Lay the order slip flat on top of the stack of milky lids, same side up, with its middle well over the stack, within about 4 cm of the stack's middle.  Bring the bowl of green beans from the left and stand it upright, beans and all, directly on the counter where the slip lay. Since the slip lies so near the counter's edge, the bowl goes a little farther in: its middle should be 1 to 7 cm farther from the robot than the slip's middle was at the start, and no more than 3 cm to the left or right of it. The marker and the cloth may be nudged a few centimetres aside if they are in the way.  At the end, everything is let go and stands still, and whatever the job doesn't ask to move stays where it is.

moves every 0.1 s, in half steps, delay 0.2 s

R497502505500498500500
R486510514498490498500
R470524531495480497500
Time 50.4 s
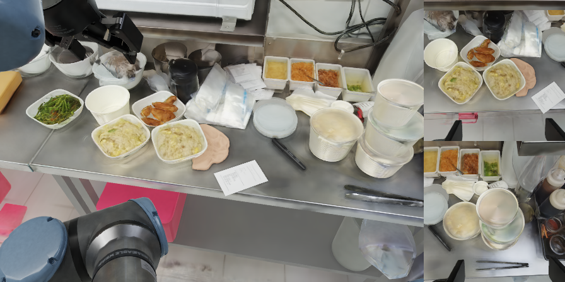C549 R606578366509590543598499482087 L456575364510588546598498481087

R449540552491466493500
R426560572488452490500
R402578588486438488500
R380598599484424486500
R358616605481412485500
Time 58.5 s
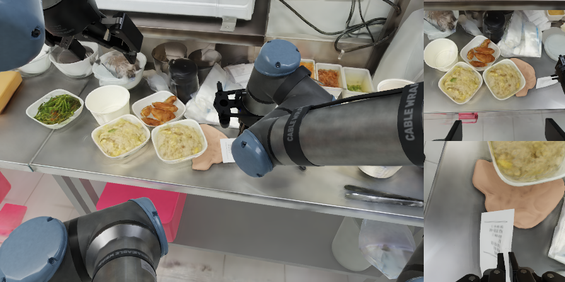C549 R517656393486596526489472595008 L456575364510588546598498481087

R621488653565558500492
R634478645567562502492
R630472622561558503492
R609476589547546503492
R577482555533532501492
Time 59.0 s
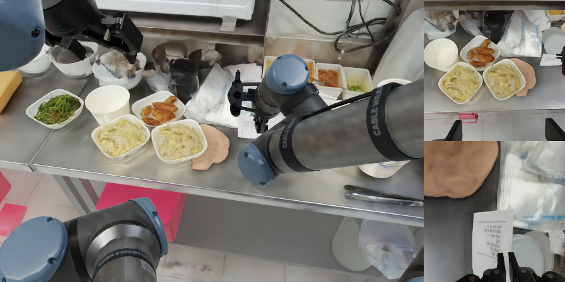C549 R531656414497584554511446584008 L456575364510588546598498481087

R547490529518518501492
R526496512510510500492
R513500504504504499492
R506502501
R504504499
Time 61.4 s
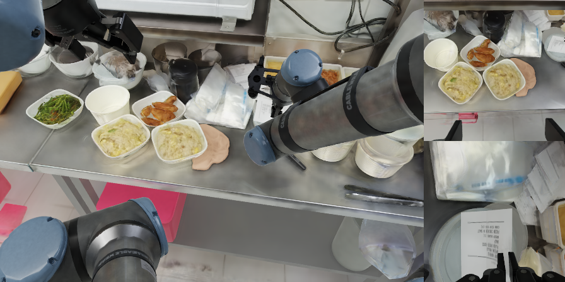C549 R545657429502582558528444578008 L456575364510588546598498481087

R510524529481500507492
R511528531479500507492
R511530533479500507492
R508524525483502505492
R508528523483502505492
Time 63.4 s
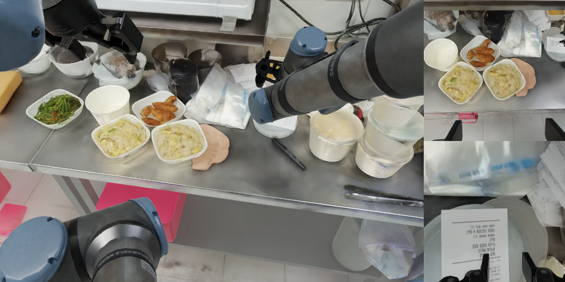C549 R548668437495593537531466589046 L456575364510588546598498481087

R494462475519500493524
R497470482514500496524
R498480488510500498510
R499488494
R499492496
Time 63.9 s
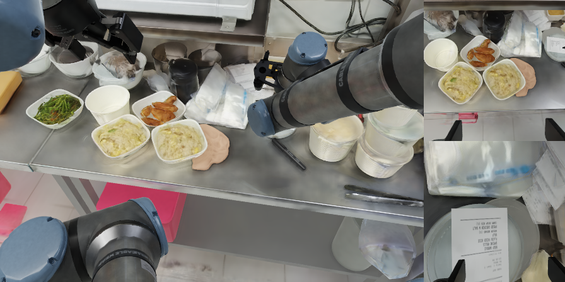C549 R547662434498589545530457585087 L456575364510588546598498481087

R498494498
R498496498
hold
hold
hold
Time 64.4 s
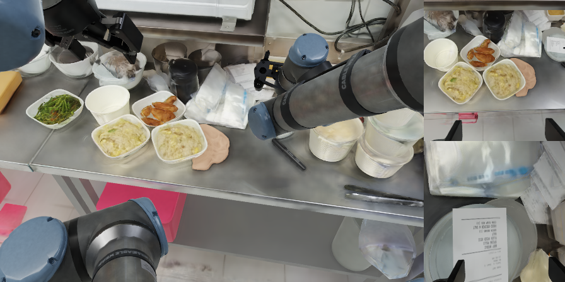C549 R547661433498588547530456584087 L456575364510588546598498481087

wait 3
R505494493498504500500
R514480470495510505500
R528458433489520510500
R547438387484532515500
R564422340479544519500
R584416299473556524500
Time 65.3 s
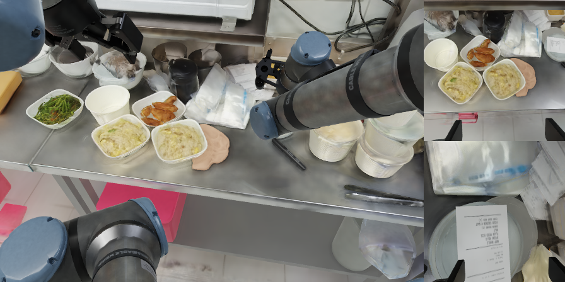C549 R548659430498589546534457584087 L456575364510588546598498481087

R597422264469564525500
R578444310477550520500
R584460295474554518500
R585476289474556518500
R589490278474560518500
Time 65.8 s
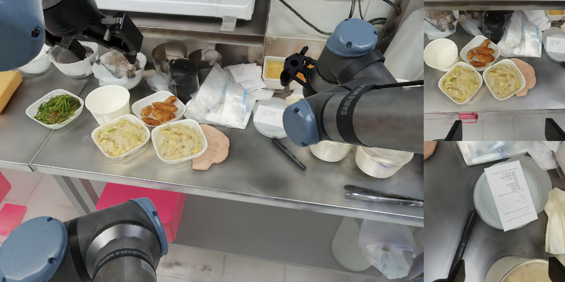C549 R560647402499594535560473576087 L456575364510588546598498481087

R586502282474558516500
R575512306478552514500
R558514351483540509500
R537512401489528506500
R523510442492516503500
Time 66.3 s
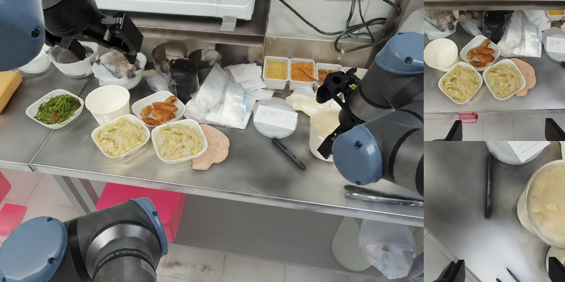C549 R572645371499597523581487558087 L456575364510588546598498481087

R512506470496508501500
R506504485
R503504493
R501502496
hold
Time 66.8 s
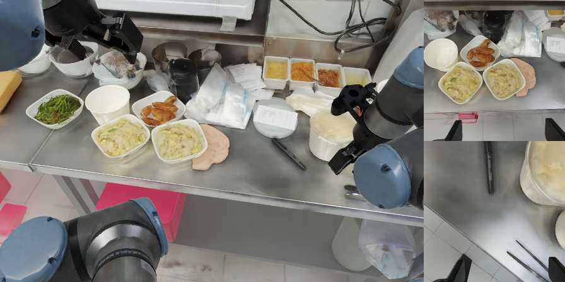C549 R576646361499598520586491550087 L456575364510588546598498481087

hold
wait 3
L495502509500498498500
L481506533497492496500
L456514571493484491500
L425528617490472485500
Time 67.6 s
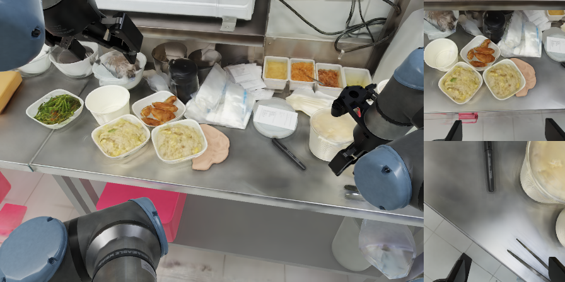C549 R576646361499598519586491550087 L456575365510588546598498482087

L389548659485462480500
L350572693482452474500
L372564657484460478500
L344588668482454476500
L312618673482446472500
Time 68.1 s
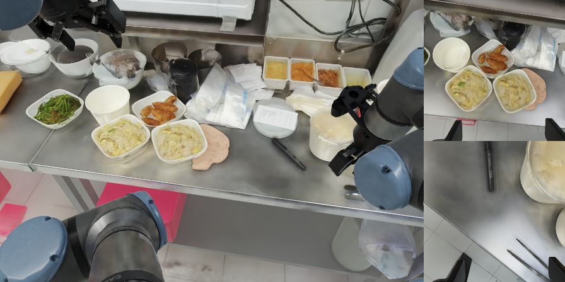C549 R576646361499598519586491550087 L443580383510590542599490497087

L343600635484456476500
L309632641484448472500
L357604597489462479500
L321638602486452474500
L290674597483444470500
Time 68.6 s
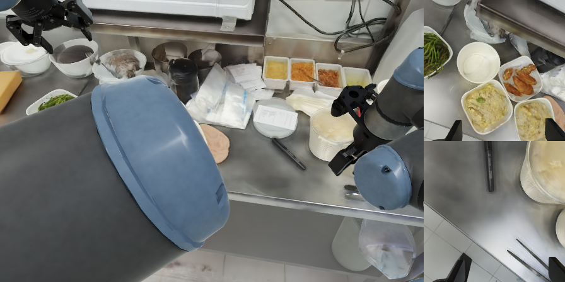C549 R576646361499598519586491550087 L419595406513592537595478522087

L327648575486454476500
L304678567486448472500
L359634542491462479500
L339662533488456476500
L331682520488452474500
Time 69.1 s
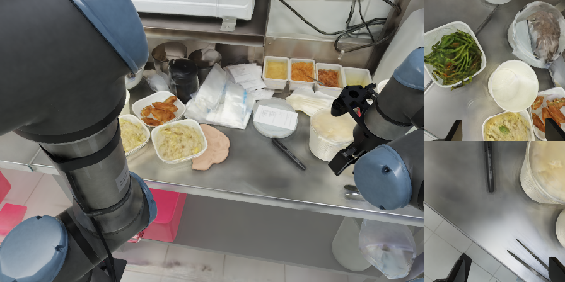C549 R576646361499598520586491550087 L391617420516593533583469547087

L364650513490462477500
L365662501490460477500
L377656493491462479500
L389646487493464481500
L413620487493472483500
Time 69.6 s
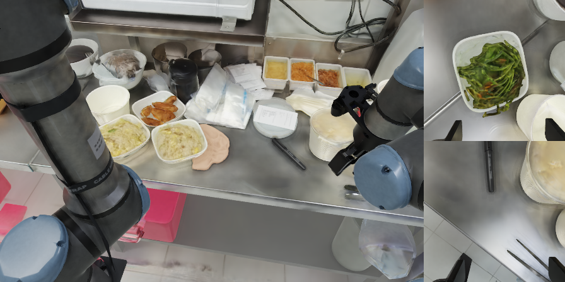C549 R576646361499598520586491550087 L369640423520592532566463565087

L442582489496480488500
L467550493497488492500
L483526495499494496500
L493514497
L496506499
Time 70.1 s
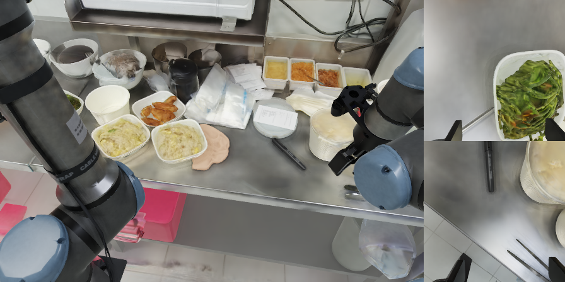C549 R576646361499598520586491550087 L357656422523592532554460574087

L500504500
hold
hold
hold
hold
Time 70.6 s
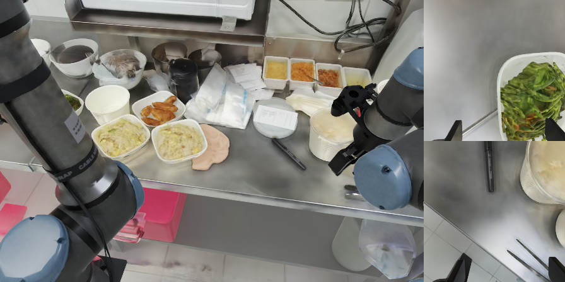C549 R576646361499598519586491550087 L356657421523592533553460575087

hold
L502510502500498500460
L507522505500496500460
L509532509500496500460
L512540510500494500490
L514544512500494500467
L514544512500494500483
